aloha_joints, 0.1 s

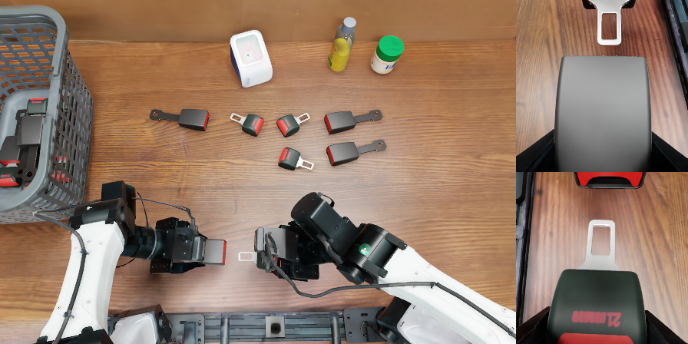R joints 47 67 42 -37 -24 -33, 137 -1 125, 2 60 -80, 100 -7 -3, 51. L joints 9 73 41 -71 46 109, 154 149 120, -5 -74 -67, -100 9 -3, 49. Camera 35 46 888, 35 -3 -94, -4 -100 1
[0.165, 1.274, 0.713, -1.243, 0.806, 1.911, 0.49, 0.819, 1.161, 0.730, -0.650, -0.417, -0.580, 0.52]

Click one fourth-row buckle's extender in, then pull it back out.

[0.166, 1.274, 0.708, -1.250, 0.850, 1.902, 0.30, 0.820, 1.146, 0.752, -0.638, -0.414, -0.569, 0.30]
